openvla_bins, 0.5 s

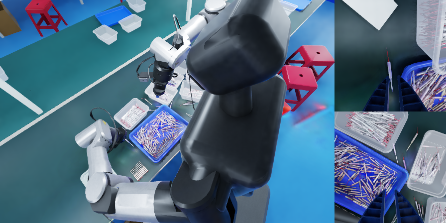R -47 -86 859, -19 46 87, 20 -85 49, 15. L -243 157 913, 20 25 95, 60 -80 8, 13. Camera 917, 0 -50 -86

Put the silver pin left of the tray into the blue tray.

128 128 128 128 128 128 35 125 129 129 128 128 126 32
